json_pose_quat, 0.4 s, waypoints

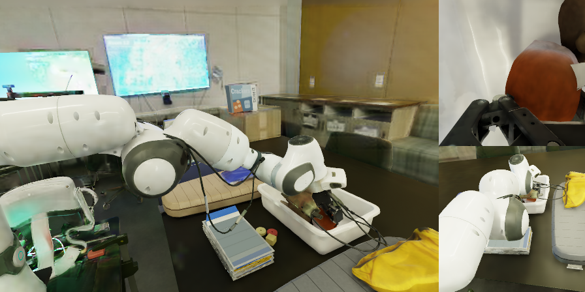R 874 21 50, 40 1 -92, 4 100 3, 63. Camera 299 -452 546, 34 89 -29, 92 -38 -7
{"arm": {"position": [0.874, 0.021, 0.050], "rotation": [0.205, 0.024, 0.978, 0.008], "gripper": 0.063}}

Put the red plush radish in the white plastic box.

{"arm": {"rotation": [0.203, 0.025, 0.979, 0.010], "gripper": 0.082}}
